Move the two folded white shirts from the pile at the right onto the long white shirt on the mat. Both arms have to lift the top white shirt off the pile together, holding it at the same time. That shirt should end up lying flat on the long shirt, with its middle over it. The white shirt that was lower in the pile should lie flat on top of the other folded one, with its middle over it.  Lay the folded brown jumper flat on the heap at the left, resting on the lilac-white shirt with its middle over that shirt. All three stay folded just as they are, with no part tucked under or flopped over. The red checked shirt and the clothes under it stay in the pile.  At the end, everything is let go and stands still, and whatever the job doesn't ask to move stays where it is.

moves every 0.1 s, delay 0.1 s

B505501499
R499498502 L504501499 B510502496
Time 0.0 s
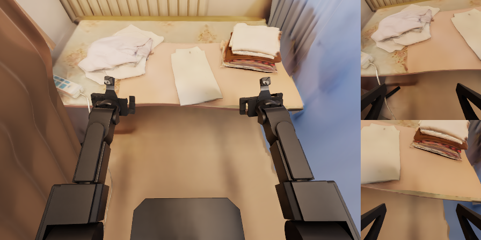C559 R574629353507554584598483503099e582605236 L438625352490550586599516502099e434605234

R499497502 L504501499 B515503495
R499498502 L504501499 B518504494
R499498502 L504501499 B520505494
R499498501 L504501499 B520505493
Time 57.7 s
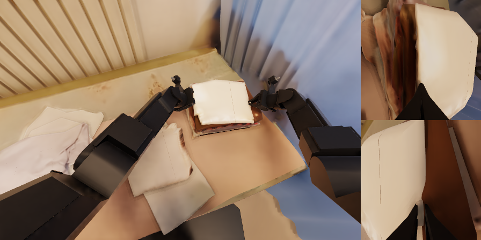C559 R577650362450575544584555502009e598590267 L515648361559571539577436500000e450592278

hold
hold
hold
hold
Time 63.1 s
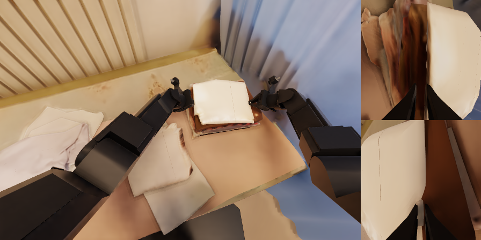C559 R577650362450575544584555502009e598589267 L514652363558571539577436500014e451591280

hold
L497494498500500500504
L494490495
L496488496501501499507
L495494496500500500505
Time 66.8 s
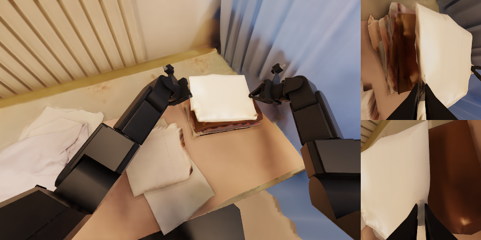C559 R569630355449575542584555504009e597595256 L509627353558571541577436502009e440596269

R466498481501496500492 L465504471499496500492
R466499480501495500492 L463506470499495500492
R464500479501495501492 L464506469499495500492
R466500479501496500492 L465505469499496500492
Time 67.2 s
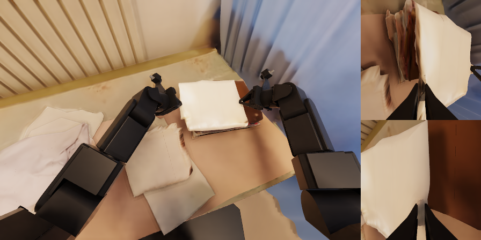C559 R558631348447575540583555508009e593599251 L498628343556571543577436505009e432599257

R476499486 L476503480499497500492
R476498487501497501492 L475503480499496500492
R473499484501497500492e495504490 L473504475499496499492
R465500478501496500492e492505487 L464506468499495499492
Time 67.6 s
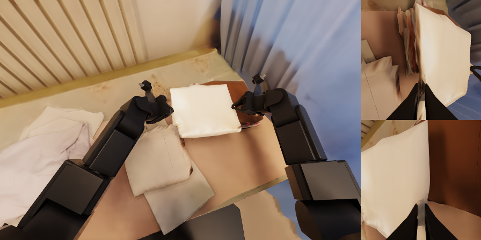C559 R550631342446575539583555511009e590602247 L491627335555570546576436507009e426601248

R474501483500496500492 L473508477498497501492
R476498486501497501492 L475504479499497500492
R473498485501497501492 L473501477500496500492e488499466
R464499478501496501492 L463504469499495501492e484497456
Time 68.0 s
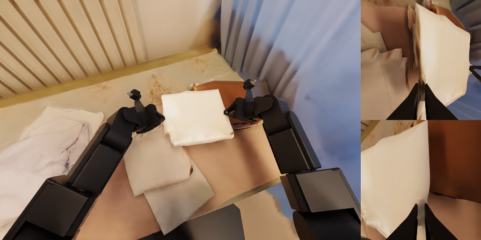C559 R542632336445575537583554514009e588603243 L482628328554570547576435509009e420601238

R462502475500496501492 L464508466498495501492
R464499477500496501492 L464504469499496500492
R465497479501496501492 L464502470499496500492
R465498479501496501492 L463503469499495501492
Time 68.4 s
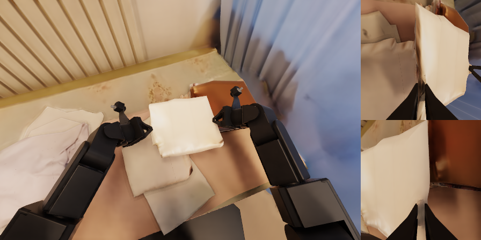C559 R530633328444575534582554517009e583606238 L471630317552570549575435513009e415599223

R465499477501496501492 L465504468499495501492
R465499477500496502492 L466504468498496501492
R465501477500496502492 L465505469498496501492
R465503478501496501492 L465507470499495501492
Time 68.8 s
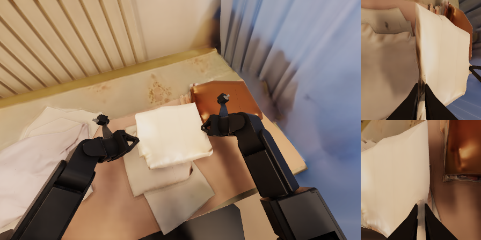C559 R519634320442575531581554521009e578608234 L461631306550570552574435516009e410595210

R466504478500496501492 L467510469499495501492
R471515481500496501492 L471520473498496502492
R476524485 L474529479498497502492
R483529486 L478533481496497501492
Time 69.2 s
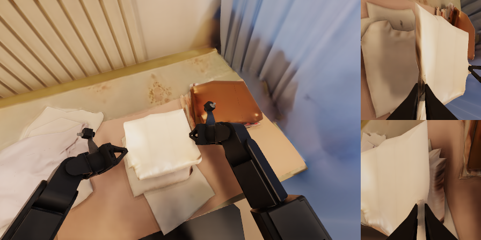C559 R508637314440574531580554526009e573609230 L452634298548568556573434517009e407590199

R487534487497498500492 L482540482495497501492
R491538492e501499502 L487542488496498501492
R495535494 L491540490495498501492
R498537494497499499492 L494540492496498501492e511508502
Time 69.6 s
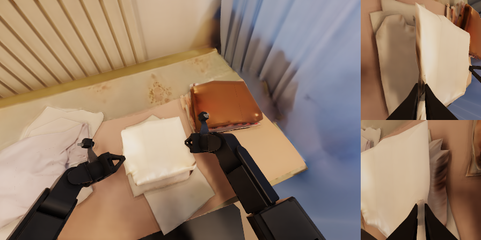C559 R505650312439574530580555526009e572609229 L447647295547569555574435519009e407589197

R499537498 L498539497e513511506
R500528498 L500530496497498498492
R500522496 L496525494496498500492
R499520497 L499520497
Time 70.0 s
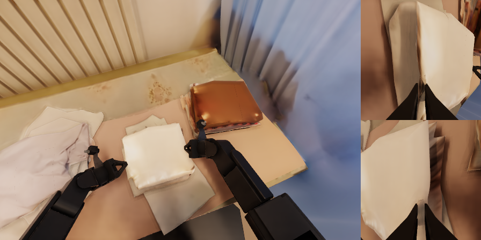C559 R504661311440574529580555526009e572609231 L446658294546571554574436520009e409592199

R500516497498499500514 L501515498499499499514
R499509496498499500514 L502508497499499499514
R499504496499499500512 L503503498499499499512
R500502498 L503503496
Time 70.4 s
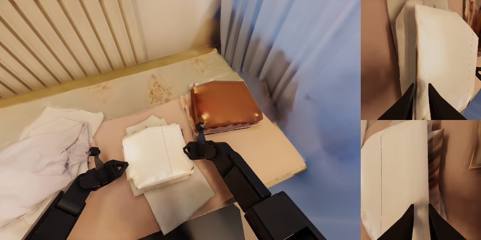C559 R504664311439574528579555526020e572609232 L445662294545571555575437521020e410592200

R501502498 L504502496
R501502499 L503503495
R501502499 L503503496
R506489497 L498491491
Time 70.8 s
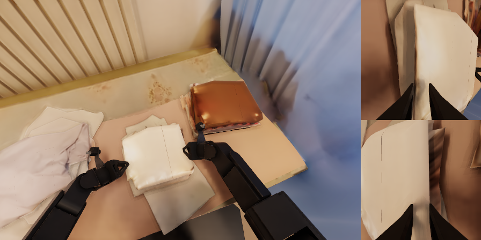C559 R504665310439574528579556526021e572609232 L445662294545571555574436521021e410593200

R511476495 L494478488
R510466500 L495474490
R505470501 L494481494
R503475503 L491486498
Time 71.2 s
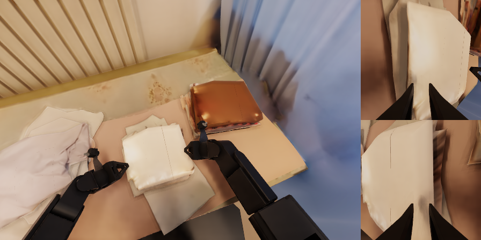C559 R506659309439575526579555527021e574609230 L447658292546570554573435522021e410591197

R504479504 L491489497
R505483503 L491492496
R505486502 L492493496
R505488502 L491493496
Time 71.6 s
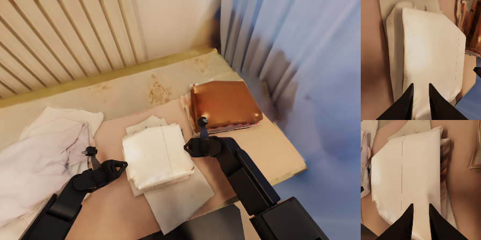C559 R505652309438574526579556527021e574609229 L447654292547570555573435521021e409591196

R506488502 L491494495
R506488502 L491494495
R506488502 L492494496
R506492502 L492494496
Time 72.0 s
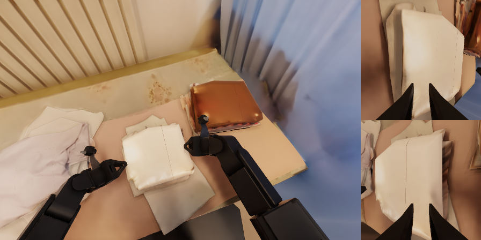C559 R505649309438574526578556527021e574609229 L447653292547570555573435521021e409590195

R506495502 L492496496
R506497502 L491498496
R506497502 L491498496
R506497502 L491498496
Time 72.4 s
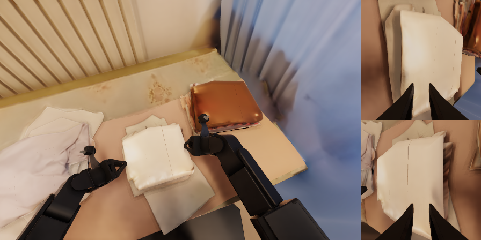C559 R505648309438574527578556527021e575609229 L446652292546570555573435521021e409590195

R506497502 L494498497
R505498501 L499498499
R502499500
hold
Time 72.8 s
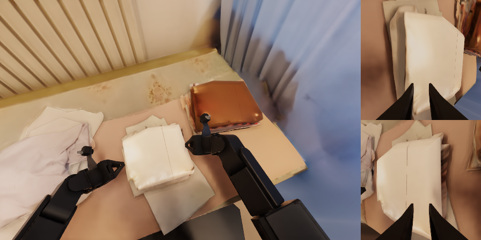C559 R506647309438574528579556527021e575609228 L445652291546570554574436521021e408589195

hold
R510489506501501499500 L507495508
R520479512501502499500 L516491517
R525472517503503499500 L524485524503502499500
R527480520504504500500 L532485534505502498500
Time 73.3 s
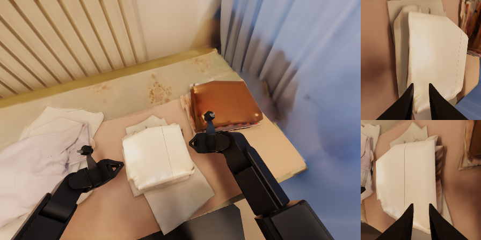C559 R510645310440575527580555525021e576608228 L444652291544573552574438525021e408589195

R527487524504503500500 L538491534504502498500
R531495524503503499500 L542494534504502497500
R522497518502503499500 L530496525503501497500
R523502515501503499500 L527499523
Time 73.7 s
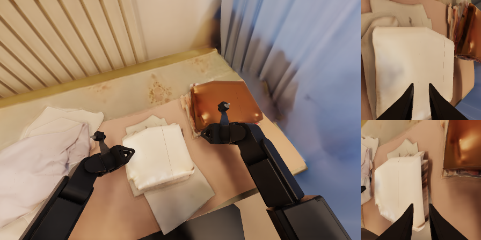C559 R522639318442574534581553524021e583607230 L455647304546570555575436519021e412595205

R524502517501503500500 L529502526500501499500
R534503522501504499500 L538498533502502498500
R525501518501503499500 L530497526502501498500
R523502517501503499500 L528499523501501498500
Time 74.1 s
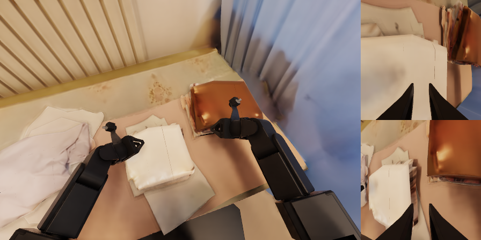C559 R532639324444574538583552521021e587605232 L463647313546569556574436518021e417600213

R524502518501503500500 L530501526501501499500
R533502522501504499500 L538497533502502498500
R526501518501503499500 L531496525502502498500
R524502516500503499500 L528498524
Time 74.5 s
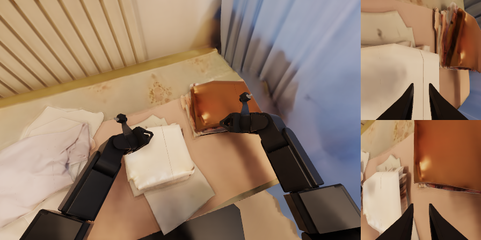C559 R542639330446573541584551520021e591603235 L471647321547568556574435516021e423603222

R525503517501503500500 L530500526501501499500e525508526
R533502522502504499500 L539496533502502498500e531508533
R527501517500503499500 L533496525502501497500
R524501516500503499500 L530498524
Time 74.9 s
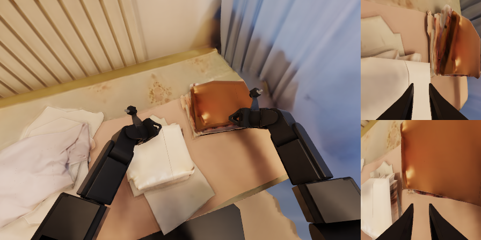C559 R551639336448573545585549518021e595601238 L479646330548567557574434515021e429605231

R525501518501503500500 L530500526501502500500
R532502522501504500500 L539495533502503499500
R527502517501504499500 L532493525502502498500
R525502516500504499500 L530496523
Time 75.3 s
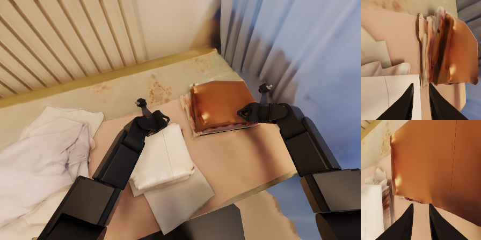C559 R561639342451572548586548516021e599599242 L486646339549566557574434514021e435606240

R525503517501503500500 L532499525501502500500
R533502522501504500500 L540496533502502499500
R528501517500504500500 L533493525502502499500
R526506515500504500500 L531498521501502499500
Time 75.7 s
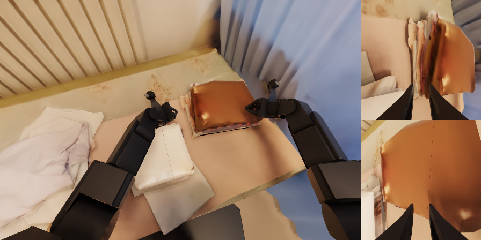C559 R571639348453572551587547514021e602596246 L494646348549565558573433513021e441605249

R523511515501503500500 L529501522
R526512516500504500500 L533499524501503500500
R523508513499503499500 L531495521502503499500
R517509510 L525498515
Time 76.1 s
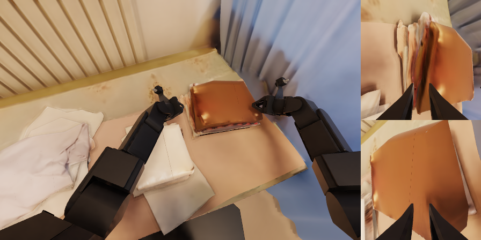C559 R579642353455571554588546512021e604594250 L501647355550564559573433511021e446603257

R513508508500502500500 L521500512
R512508507 L521497512
R509508505 L521494511
R508506506 L521494510502503500500
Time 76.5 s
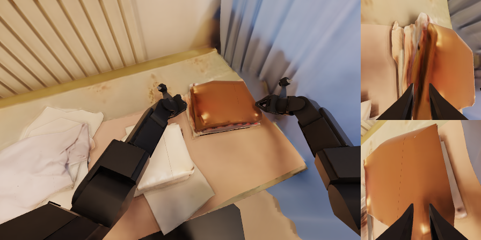C559 R584644356456570556588547510021e605592253 L504649359550564558573433512021e449601262

R508505506500501499500 L520495509502503500500e505492517
R507505505 L519495509e505491517
R506507503 L516495509
R505505503 L511496509
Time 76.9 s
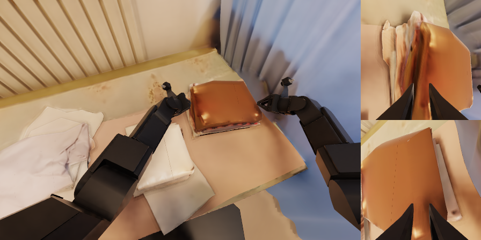C559 R586645358457570557588546510021e606591255 L508649361551563558573432510021e450600266

R503503503 L512495506
R501502502 L513493504
R499502501 L514492504
R499502501 L514491504
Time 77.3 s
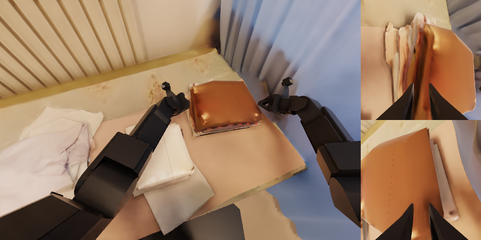C559 R587646358457570557588546509021e606590256 L507650362550564558573433511021e450599267

R499502501 L514491504
L511493504
L506496502
hold
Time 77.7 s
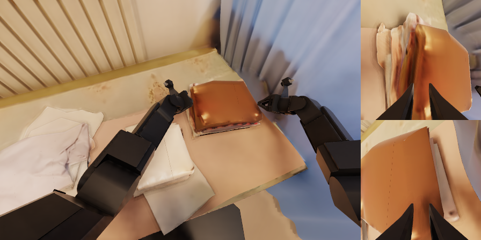C559 R587646358457571556588546509021e606590257 L510647363551563558573432509021e452599268

hold
hold
L505508503
L508514506
L509516505
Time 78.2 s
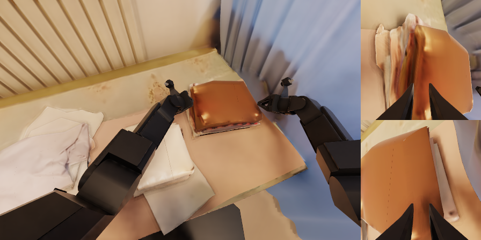C559 R587647358457571556588546509021e606590257 L511649364551562559573432508021e452598269

L507513504
L504512503
L503510503
L503508502
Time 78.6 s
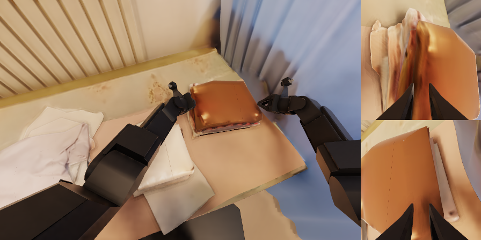C559 R587647358457571556588546509021e606590257 L514654366551563559574433508021e456596273

L503504501
L502504501
L502505503e499492510
L503506503e501491513
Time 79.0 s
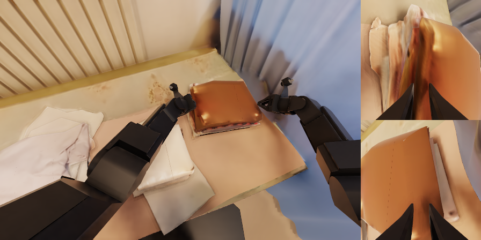C559 R587647358457571556588546509021e606590257 L515656366551563559573432509021e457594276

L499505502
L497505499
L498504498
L498503498
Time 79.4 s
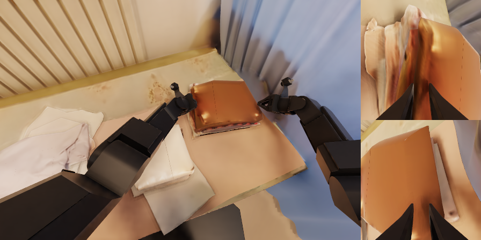C559 R587647358457571556588546509021e606590257 L516657367552562559573432507021e457592279

L498503498
L498503498
L498503498
L499503498
L499503498
L499502498
L499502499
hold
L499501499
L499501499
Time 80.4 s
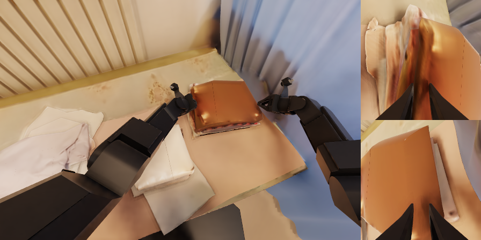C559 R587647358457571556588546509021e606590257 L516657367552562559573432508022e457592279

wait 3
L499500500500499500478
L499500500500499500478
L498501499500500500490
L498502498500500500493
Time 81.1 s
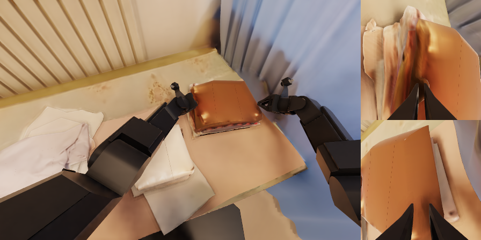C559 R587647358457571556588546509021e606590257 L516656368552562559573432508008e457592279

L499502498500500500493
L500501498500500500493
L499502498
L500501498
L500501498
L500501498
L500501498
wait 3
L500501499499500499515
L500501499499500500515
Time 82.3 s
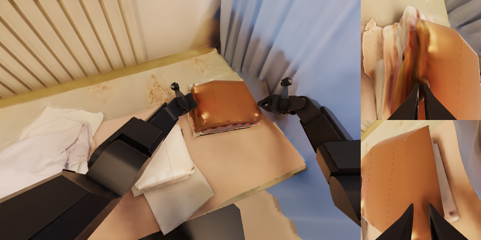C559 R587647358457571556588546509021e606590257 L516656368552562559573432507008e457592279

L499501499499500500513
L500497502
L500497503
L500497503
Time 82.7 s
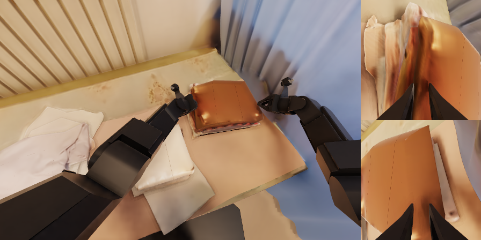C559 R587647358457571556588546509021e606590257 L516657367552562559573432508021e458592278

L500497502
L503497503
L506497503
L506498503
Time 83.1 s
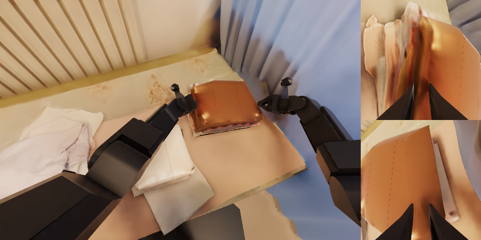C559 R587647358457571556588546509021e606590257 L516657367552562558573432508021e458592278

L504498504
L504498503
L504497502500499500479
L503497502501499500479
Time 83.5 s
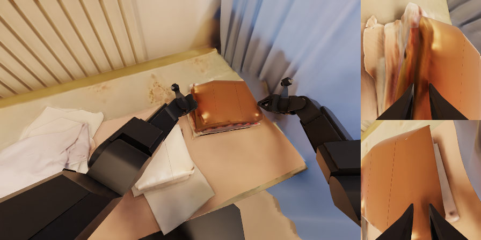C559 R587647358457571556588546509021e606590257 L517657367552562559573432508016e458592279

L502499502500500500490
L500501500
hold
hold
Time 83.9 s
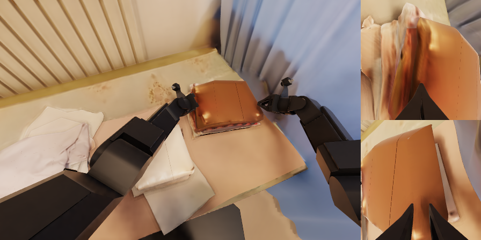C559 R587647358457571556588546509021e606590257 L517657367552562559573432508000e459592279

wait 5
L500495500500500500514
L500490500500500500512
L504490501502500500531
L508493499503500499523
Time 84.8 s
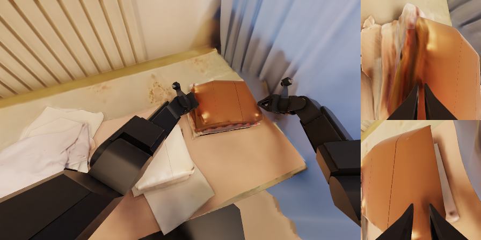C559 R587647358457571556588546509021e606590257 L518656368551564558573433510013e459591279

L506499499502501499512
L503506497
L502508497
L502510496
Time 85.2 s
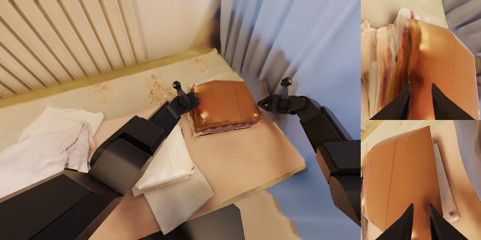C559 R587647358457571556588546509021e606590257 L518655369552561560572431507029e459591280

L501513495
L504507496e501495506
L507500498
L507498498501503501500
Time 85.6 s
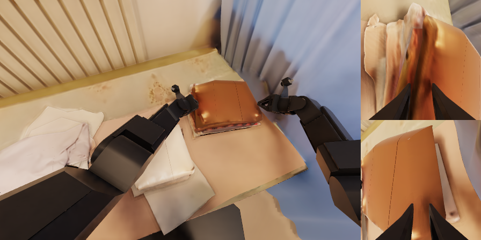C559 R587647358457571556588546509021e606590257 L517659368551562559572431510030e459590281

L503497500501501500470
L503497500501501500470
L503496501501501500472
L503496501501501500472
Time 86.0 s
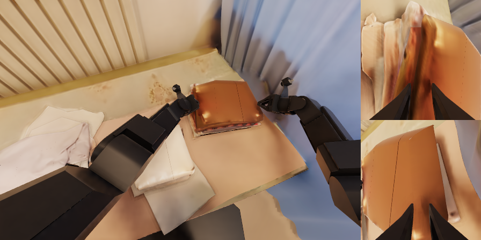C559 R586647355458571557589546508021e604590254 L517659366552562558573432508029e457590281

L503497500501501500472
L503497500
L502497501
L502497501
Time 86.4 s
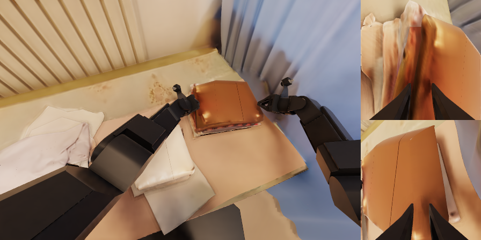C559 R586647355458571557589546508021e604590254 L518659365552562558573432507029e457590281

L501498501
L501498500
hold
L501498501
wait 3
R497500500499501502500 L493495500
R494501499498501504500 L486490499
R490501500498501506500 L481488499
R489502500497501506500 L472494500501499500475
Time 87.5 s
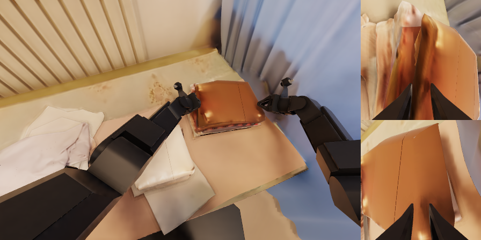C559 R586647355457571556588547507021e604590254 L518656365554562557573432506025e456591279

R489502500498501505500 L473496502501498500476
R489500502499501505500 L480496502500498500476
R487501501499501505500 L485497500
R488501501499501505500 L486497501
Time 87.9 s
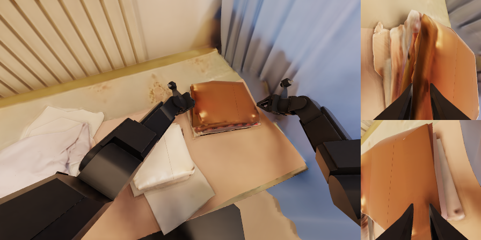C559 R586647357454571553586550507021e606590258 L513654366552563558573432507024e453593277

R488500502499501505500 L483498501
R488501501499501505500 L482498501
R488500502499501505500 L482498501
R488501501499501504500 L483498502
